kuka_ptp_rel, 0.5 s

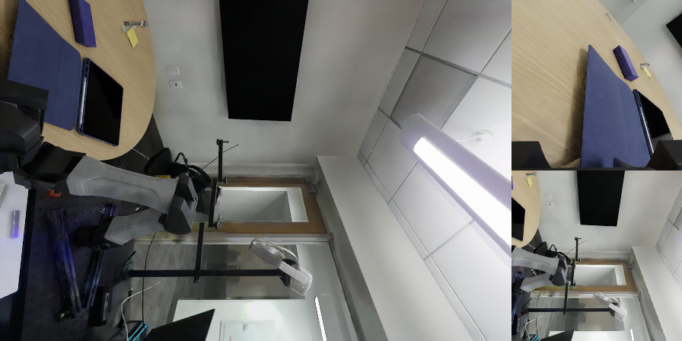R joints 52 117 51 11 66 3, 332 179 24, 87 -37 -33, -3 -71 71, 36. Camera 151 629 532, 7 -100 3, 1 3 100

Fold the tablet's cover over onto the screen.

PTP_REL {A1 -6.42, A2 -14.76, A3 -9.32, A4 2.27, A5 -6.75, A6 -4.44}
GRIP(30.7)
